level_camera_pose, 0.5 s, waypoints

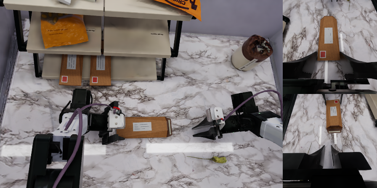R 322 807 175, -89 45 -6, -5 4 100, 20. L 55 840 187, 93 37 4, 4 0 -100, 80. Camera 858, 14 92 35, 99 -15 0
R580702294411545494495504600020 L514710297593537504504500400080

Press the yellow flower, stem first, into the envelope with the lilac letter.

R593697280412547499499501600037 L514710297593536504504500400068
